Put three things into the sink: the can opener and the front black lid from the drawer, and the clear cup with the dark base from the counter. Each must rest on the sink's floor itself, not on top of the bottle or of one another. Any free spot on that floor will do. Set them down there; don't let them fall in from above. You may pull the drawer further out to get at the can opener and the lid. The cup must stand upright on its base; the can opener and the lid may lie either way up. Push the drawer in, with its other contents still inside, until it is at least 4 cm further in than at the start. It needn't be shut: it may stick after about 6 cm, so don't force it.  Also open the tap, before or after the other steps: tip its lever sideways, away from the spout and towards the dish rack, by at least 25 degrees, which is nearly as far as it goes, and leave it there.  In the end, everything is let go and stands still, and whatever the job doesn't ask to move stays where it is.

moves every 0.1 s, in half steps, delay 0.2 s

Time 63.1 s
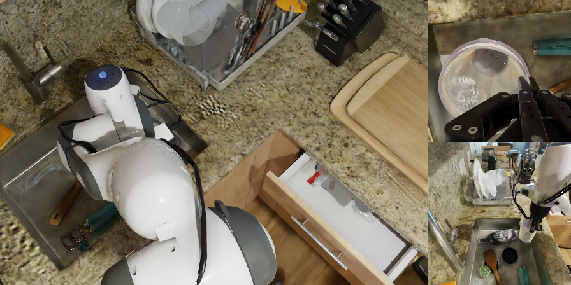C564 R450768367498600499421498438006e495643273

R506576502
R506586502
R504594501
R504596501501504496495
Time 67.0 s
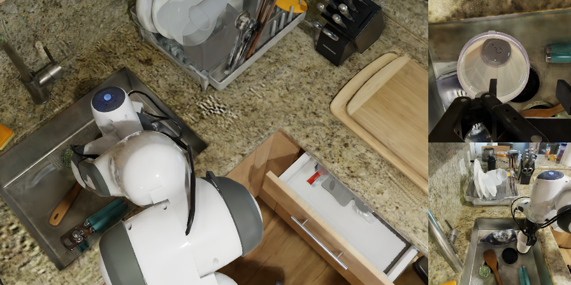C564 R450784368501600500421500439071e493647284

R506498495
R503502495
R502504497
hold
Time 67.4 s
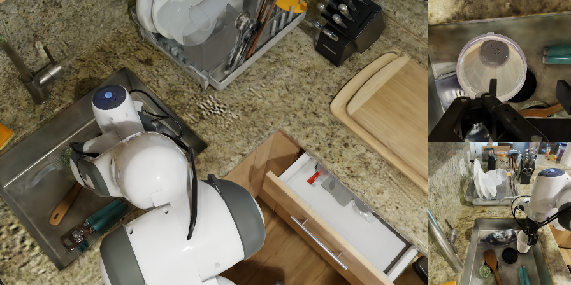C564 R451783367500600499421500439071e493647283

hold
hold
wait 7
R493498510503500502500e498502503
R477490533507500505500e495506514
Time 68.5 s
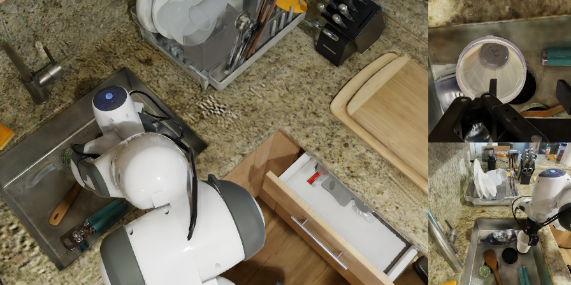C564 R451783367500600499421500439071e493647282

R453480565509498508500e491514528
R426466604514496512500e484526547
R397456643517494517500e477540569
R372454672520492521500e469554590
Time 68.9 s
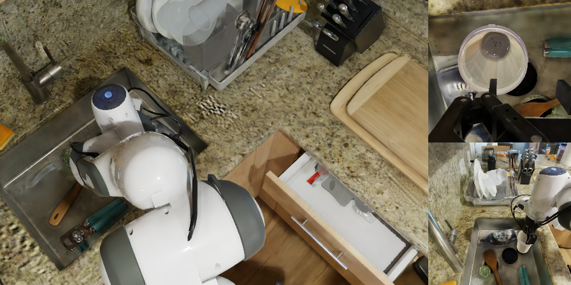C564 R447779373497600505421501438071e492648284

R357452690520490524500e463568606
R349450702522490525500e458582614
R348448706523492526500e455592617
R353446702525492527500e453600614
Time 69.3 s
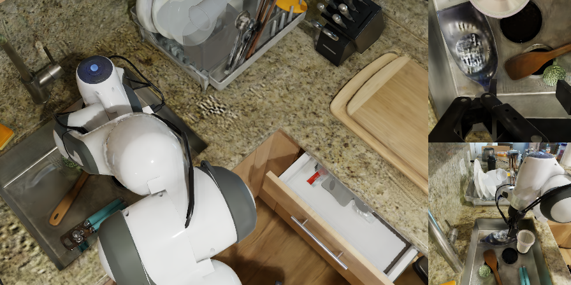C564 R430768396486598517424501435071e490653292

R363446692526494525500e453604606
R378450676525494524500e456604596
R393454655522494520500e458602585
R411462633519496518500e462594573
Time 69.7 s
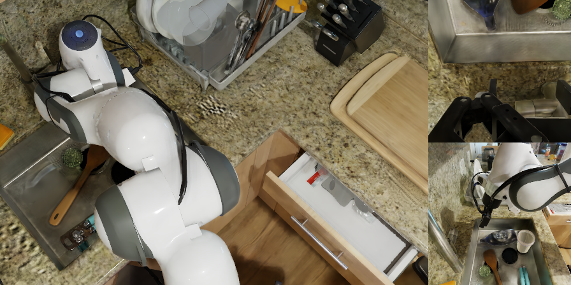C564 R412756422473591530425500434071e485662303

R429474606516496516500e466584559
R445488579511496512500e473568547
R462502552505498506500e477552533
R471510531
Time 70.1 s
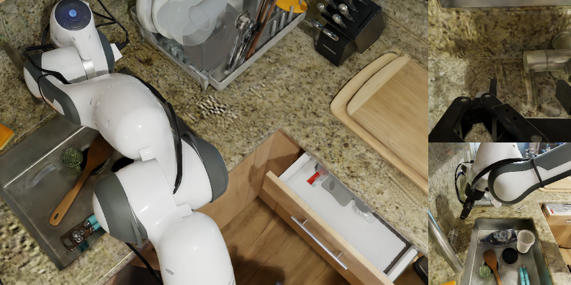C564 R403748437466586538426500433071e482670311

R478514518
R482516512
R486516510
R487516508
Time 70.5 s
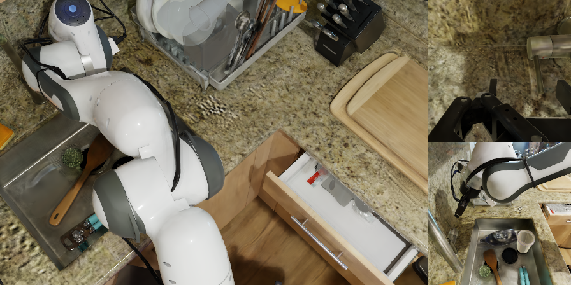C564 R401748440464585539426500433071e481674313

R491516506
R495512504
R501506503
R504500501
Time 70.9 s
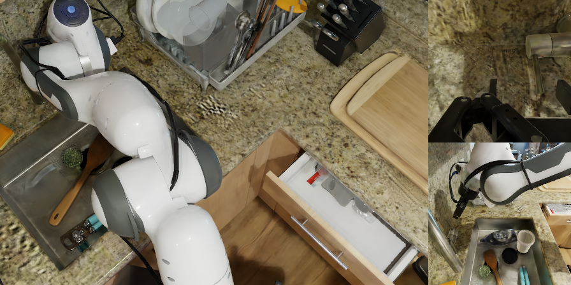C564 R399750441464585539426499433071e480675314

R506498499
R504496498
R502498497
R502500497
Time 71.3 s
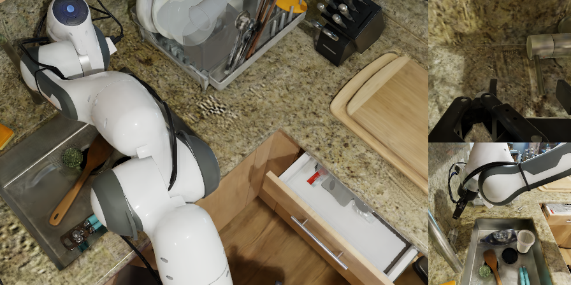C564 R399750441464585539426500432071e479677314

R502500497
R502500497
R502500497
R502500497
R502500497
R488514504
R475528512
R457548524
R441562537
R442560542
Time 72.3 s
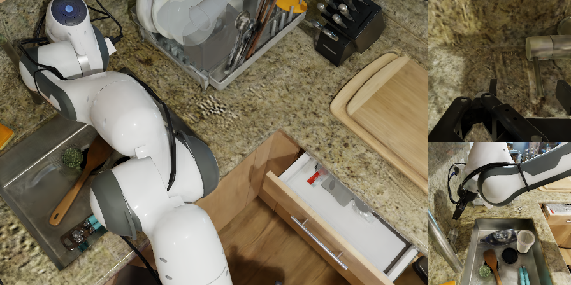C564 R398752441465586538427500432071e478679315

R453554547
R468542551
R490526549503504502500
R509512547503506502500
